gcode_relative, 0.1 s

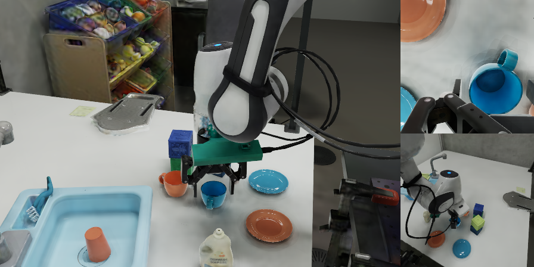R 479 -161 26, 0 1 -100, 92 38 0, 81. Camera 340 492 569, 22 -84 -50, -97 -25 0

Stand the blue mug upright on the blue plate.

G91 G1 X0.0 Y0.0 Z0.0 A0.0 B0.0 C0.0 S80.3
